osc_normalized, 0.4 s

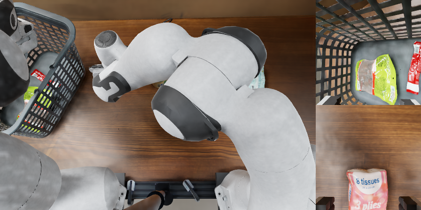R 434 193 44, 0 0 -100, 7 -100 0, 68. L 398 521 231, -43 20 -88, 81 -35 -48, 59. Camera 26 26 902, 32 2 -95, 0 -100 -2

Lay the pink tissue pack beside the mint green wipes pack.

[0.003, 0.000, -0.037, 0.000, 0.000, 0.000, -0.76, -0.004, 0.002, 0.115, -0.003, 0.002, 0.000, -0.52]
